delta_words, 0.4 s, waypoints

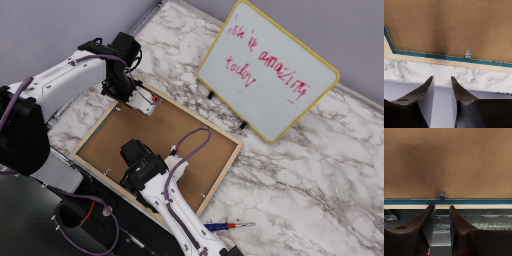R -103 736 22, -2 99 -12, 85 -5 -52, 23. L -223 710 359, 0 100 8, -46 7 -89, 23. Camera 771, 1 95 32, 100 -1 0

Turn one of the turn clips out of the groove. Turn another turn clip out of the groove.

R right 6 up 6 away 22 tipaway 6 cw 2 tipright 2 close 1 L left 6 down 15 near 20 tipnear 5 cw 1 close 1
